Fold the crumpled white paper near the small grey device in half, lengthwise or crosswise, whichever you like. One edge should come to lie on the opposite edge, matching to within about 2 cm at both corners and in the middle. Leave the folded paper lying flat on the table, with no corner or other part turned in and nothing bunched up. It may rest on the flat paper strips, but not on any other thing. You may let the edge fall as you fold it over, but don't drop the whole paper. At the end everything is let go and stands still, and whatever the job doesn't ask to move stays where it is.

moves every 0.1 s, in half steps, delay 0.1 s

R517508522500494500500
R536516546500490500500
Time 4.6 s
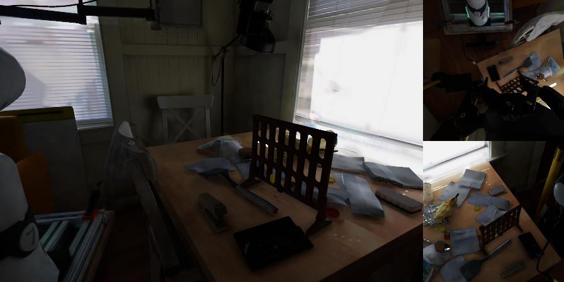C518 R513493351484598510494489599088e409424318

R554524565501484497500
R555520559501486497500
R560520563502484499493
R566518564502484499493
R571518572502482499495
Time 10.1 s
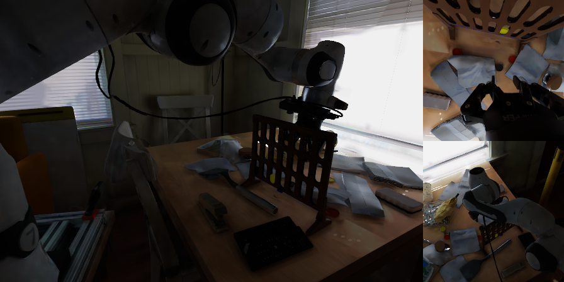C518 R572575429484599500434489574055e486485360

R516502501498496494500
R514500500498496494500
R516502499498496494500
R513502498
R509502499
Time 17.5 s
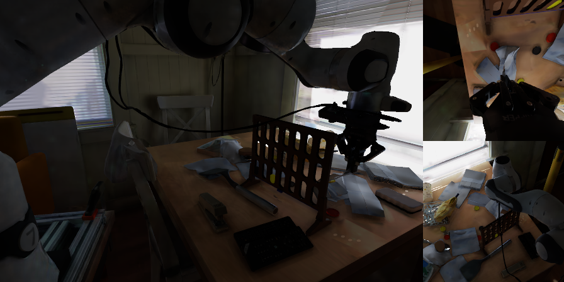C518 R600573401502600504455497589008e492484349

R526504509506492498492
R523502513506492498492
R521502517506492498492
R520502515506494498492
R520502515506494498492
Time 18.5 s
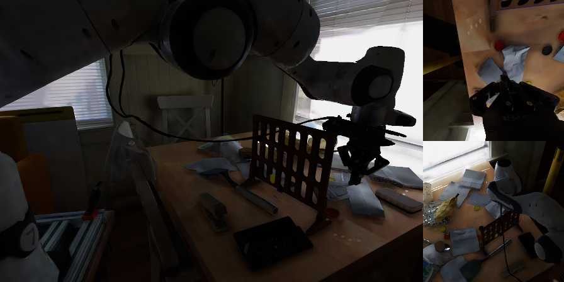C518 R602581399501600504455497589008e493491348

R516482516506494498492
R514482517506494498492
R514482517506494498492
R517480515505494497492
R522474514504496495492
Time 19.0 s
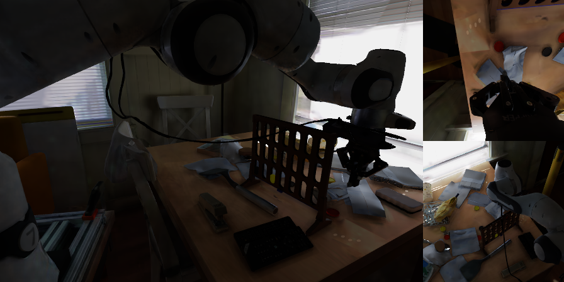C518 R602583399499600505453495588008e494493349

R523468513503498493492
R522466511503500493492
R516474506501500494492
R510484500
R503496498
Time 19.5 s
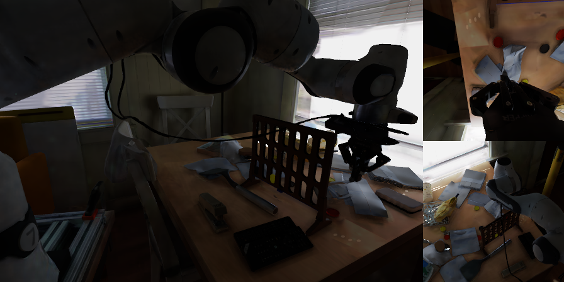C518 R604579401502600507452495587008e494495349

R499504496
R498506497
R499504498
hold
hold
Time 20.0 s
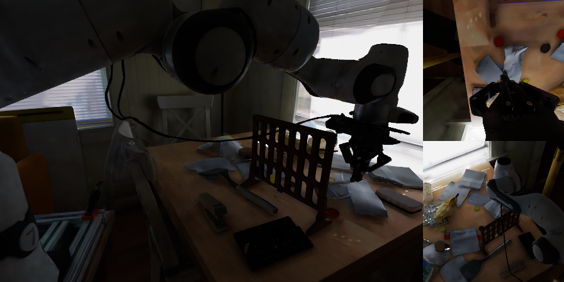C518 R605579401502600507452495588008e494496349

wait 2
R495510503
R489524505
R486536507
R482544510
R485534506
R487528506
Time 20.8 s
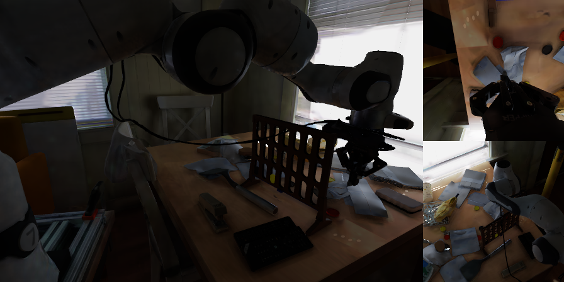C518 R603585402501600507451495587008e494496350

R487522506
R487520506
R489516505
R489512505
R490508507
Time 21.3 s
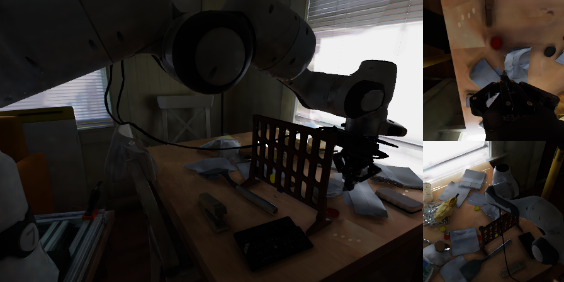C518 R601588403501600507451495587008e493496350

R490504510
R488502511
R488502511
R486502512
R488500508500506500492
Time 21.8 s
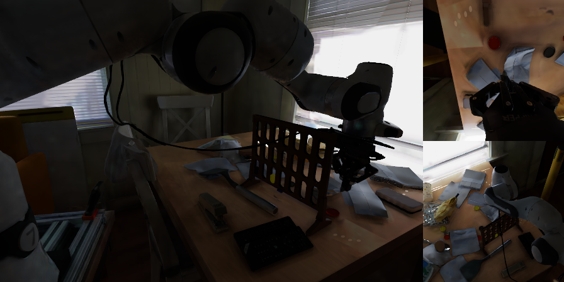C518 R600589405501600507450495586008e493496351

R491498504500506500492
R492496503500506500492
R493496500500506500492
R493496500500506500492
R493496500500506500492
R493496500
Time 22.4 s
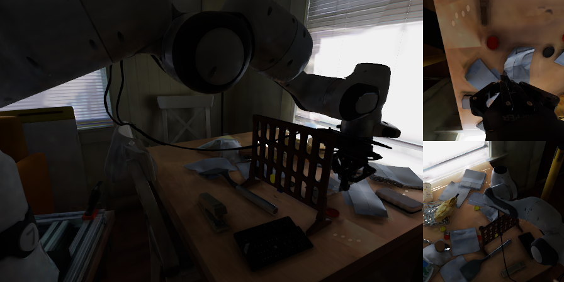C518 R600590406502600507450495587008e493496351

R493496500
R494498499
R496498498
hold
hold
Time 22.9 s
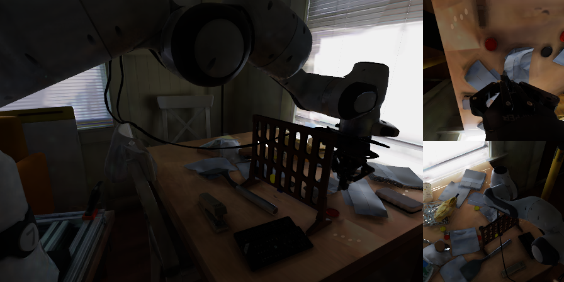C518 R599589406501600507452495588008e493493351

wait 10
R501502504
R497502507
R496502508
R492502510
R492502510
R492502510
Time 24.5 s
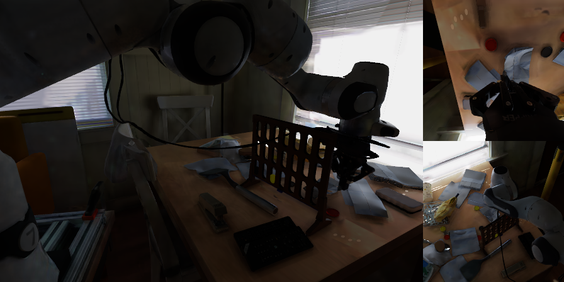C518 R599589406502600507452495588008e493493351

R493500507500500500518
R495500506500500500518
R493500505500500500517
R493500505500500500509
R493500505
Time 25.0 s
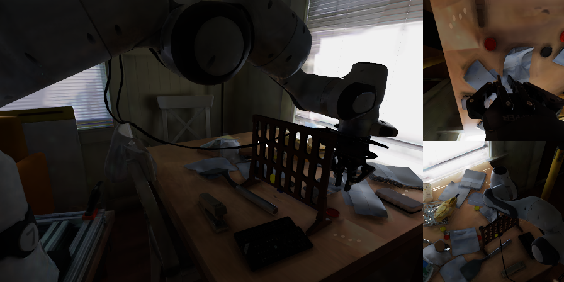C518 R599589406502600507452495587027e493493351

R494498502
R496496501
R497496499
hold
hold
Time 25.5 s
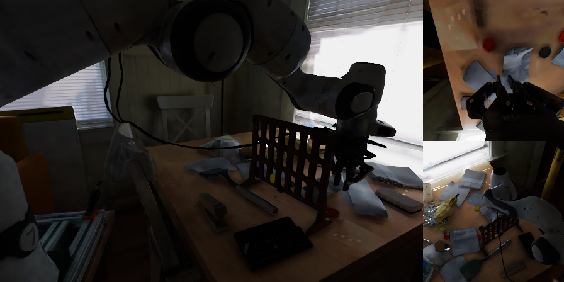C518 R598589407502600507452495587027e492492351

hold
R502474499500500500512
R500444500500500500512
R496412505500500500534
R486388507498500501525
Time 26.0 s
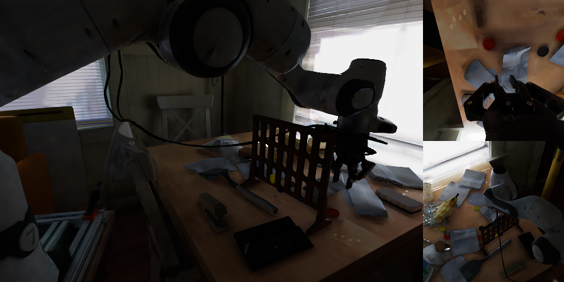C518 R599585407503600508452495588039e492489351

R474378511498500504540
R467376513498500504540
R471416508496500505532
R477456501497500507524
R482492495497500507515
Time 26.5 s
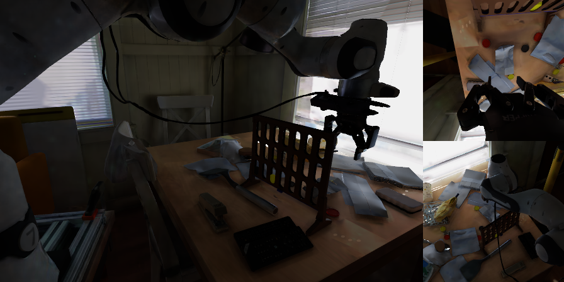C518 R597564410504600508452495588077e489478351

R488510493499500506507
R492512496
R495506496
hold
hold
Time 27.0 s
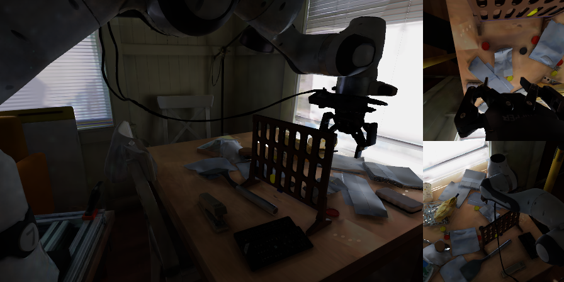C518 R595564410503600507452495588088e488477351

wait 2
R502498503
R502498506
R503498505
R503498505
R502498503
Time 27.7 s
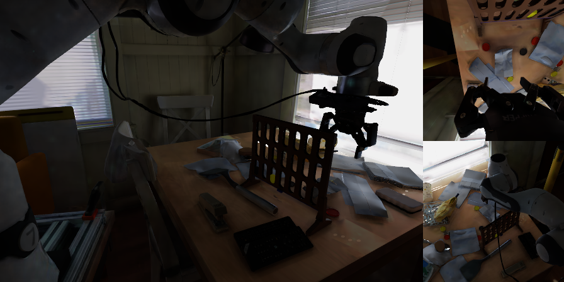C518 R595564409502600507452495588088e488477350

R502500503
R502502503
R501504502
R501504502
R501504502
R503504501
R503502501
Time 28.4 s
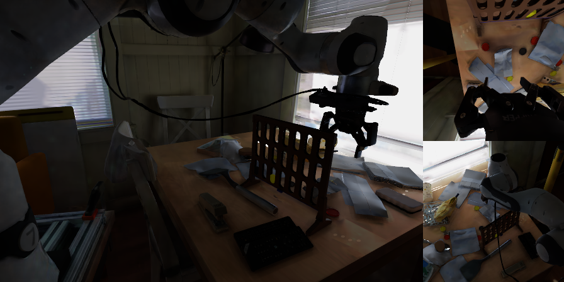C518 R595564409502600507453495588088e488477350

hold
hold
hold
hold
R503530498499498498478
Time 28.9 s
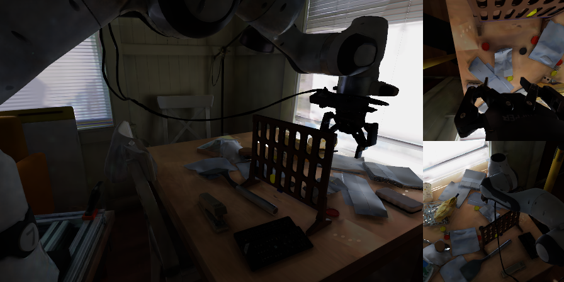C518 R595564410502600507453495588088e489478351

R505560494499498498478
R507568493499498498481
R512582492501498497468
R515588490501498497477
R516572491499498496479
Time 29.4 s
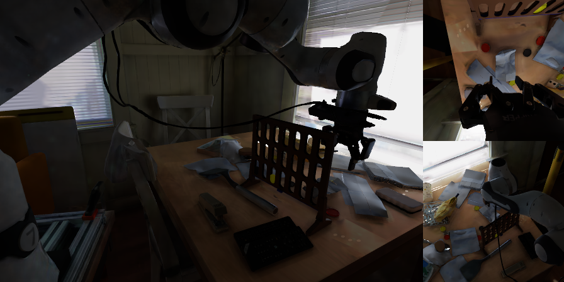C518 R595574409500600507453494588062e490482351

R517568493499498496473
R517558496499498496482
R518552498499498496486
R518536498500498493492
R516530499500498493500
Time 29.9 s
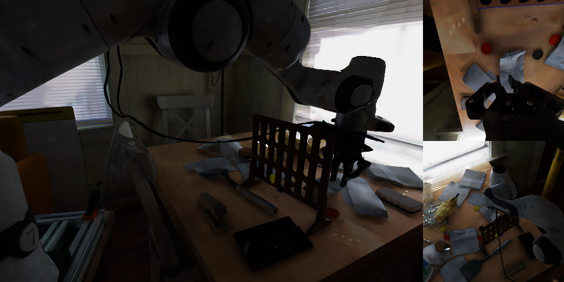C518 R596588407500600507453493588030e492489351

R513526498498498494500
R512520499
R512514499498498494470
R512508499498498494470
R512504499498498494473
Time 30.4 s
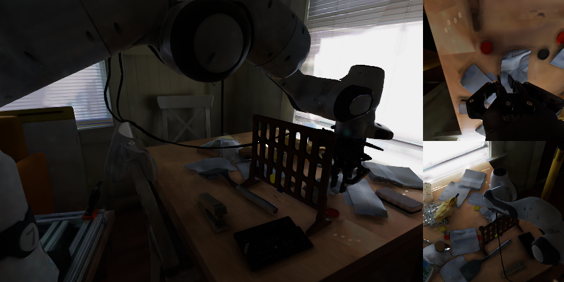C518 R596591407500600508453493588023e492492351

R511502498498498494482
R509502499498498494491
R509502499498498494492
R505502497498498497492
R502502496496498498492
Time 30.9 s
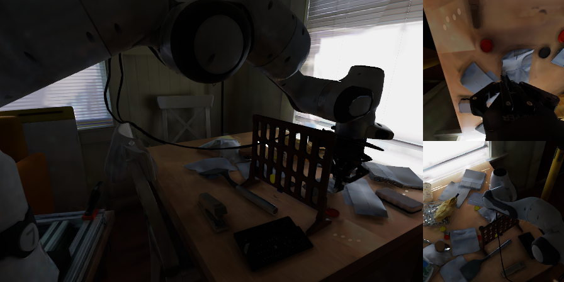C518 R597591408501600508453493588008e492492351

R501502494
hold
hold
hold
R498500501
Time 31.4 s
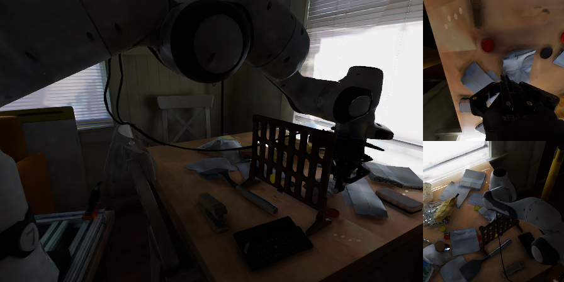C518 R597591407502600507452495588008e492492352

R495500503
R493500507
R491500508
R491500508
R490500507
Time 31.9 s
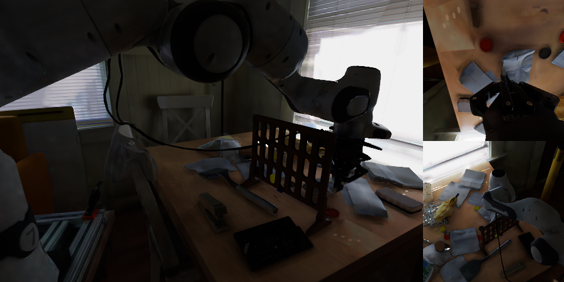C518 R597591409502600507451495587008e492492352

R489500505
R487500506
R489500502
R490498500
R491498497
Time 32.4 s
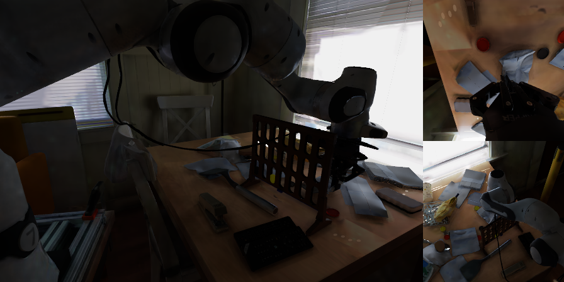C518 R596592411502600507451495587008e492492353

R492496496
R492496496
R492496496
R492496496
R494494495
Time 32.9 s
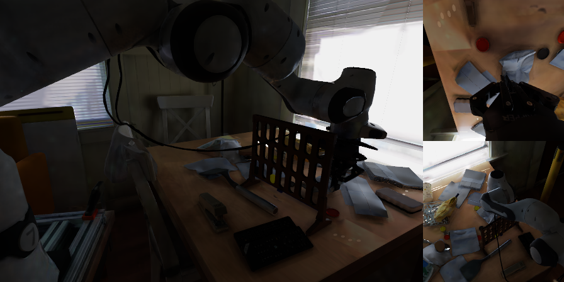C518 R596592411502600507451495587008e492492353

R495492496
R496494498
R499496498
hold
hold
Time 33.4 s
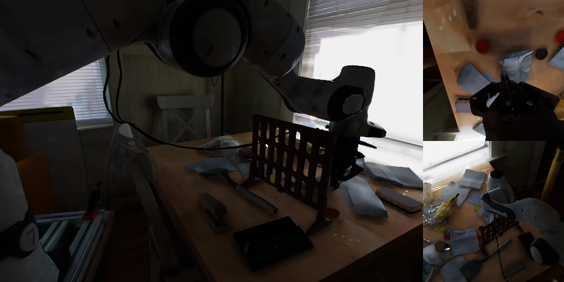C518 R595591410502600506452495588008e491490353

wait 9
R498502504
R497502507
R497502507
R497502507
R497502507502500499519
R497502507502500499519
R497502507500500500518
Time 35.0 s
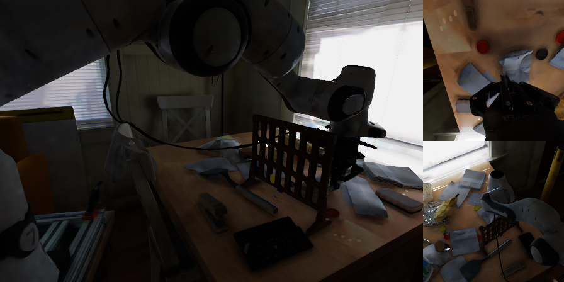C518 R595591410502600506452495588018e491490353

R496500505500500500509
R498500504
hold
hold
hold
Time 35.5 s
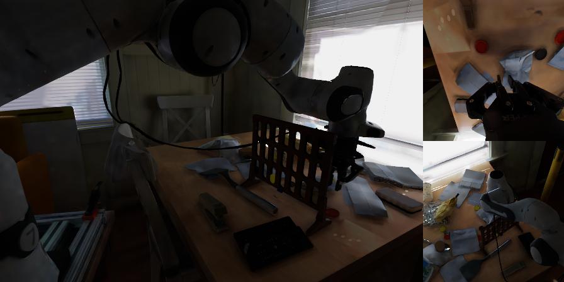C518 R595591411502600506452495588027e491490353

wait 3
R500470500500500500512
R500442500500500500512
R493408505500500500534
R484384509501500502525
R471372510499500506540
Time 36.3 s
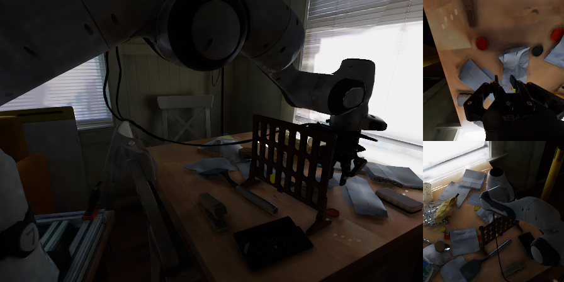C518 R596585412505600508452496588043e491487353

R464370510497500507540
R465408505497500507532
R470448499497498507524
R477484494497498507515
R480502492499500506507
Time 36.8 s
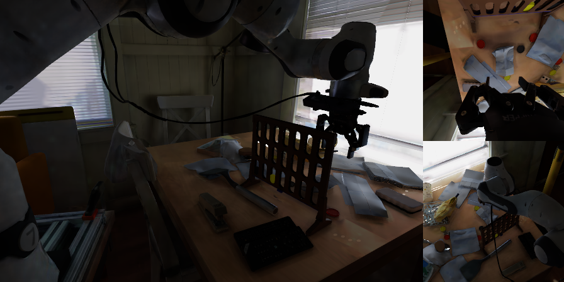C518 R594566414505600508452495588085e488477352

R484504494
R488498493
R492492496
R495490496
R496492498
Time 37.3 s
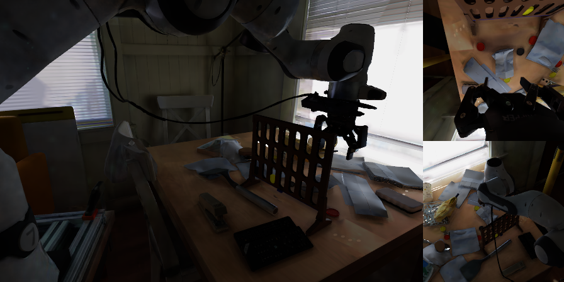C518 R592567414503600507452495588088e487476352

R496496498
hold
R497502502
R498502504
hold
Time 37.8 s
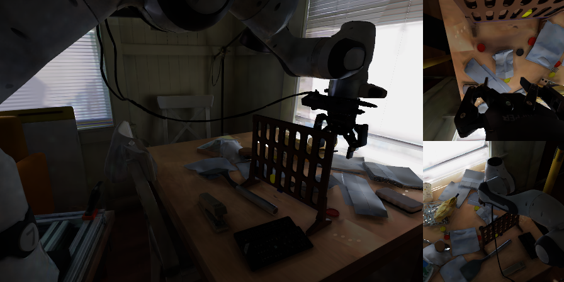C518 R592566413502600507453495588088e487475352

hold
hold
hold
hold
hold
